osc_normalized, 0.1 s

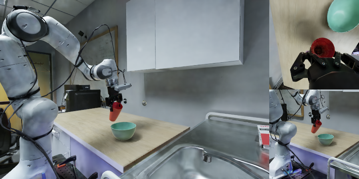R 462 22 299, 16 2 -99, -98 -13 -16, 79. Camera -124 -693 472, 74 67 -4, 67 -74 -1

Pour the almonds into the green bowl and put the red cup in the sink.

[-0.041, -0.085, -0.002, 0.149, -0.018, -0.041, 0.10]
